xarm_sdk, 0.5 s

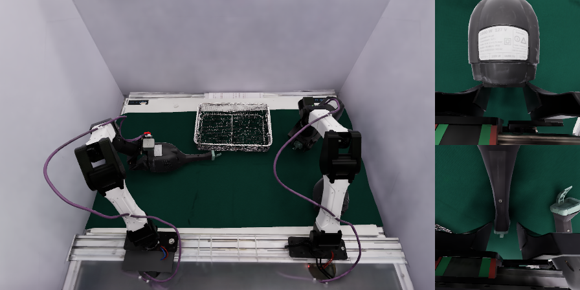R 434 -297 24, 18 -19 -97, -66 -75 2, 62. L 321 379 57, 10 -62 -78, -99 -17 1, 74. Camera -172 13 964, 54 6 -84, 5 -100 -4
right.set_servo_cartesian([434.2, -297.4, 24.3, 178.6, -14.9, -41.0])
right.set_gripper_position(611)
left.set_servo_cartesian([321.0, 379.1, 56.9, 179.5, -39.0, -79.8])
left.set_gripper_position(733)

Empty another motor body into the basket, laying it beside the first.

right.set_servo_cartesian([438.3, -296.3, 14.4, 179.2, -14.7, -41.0])
right.set_gripper_position(608)
left.set_servo_cartesian([322.4, 376.9, 58.1, 179.7, -39.9, -79.7])
left.set_gripper_position(730)
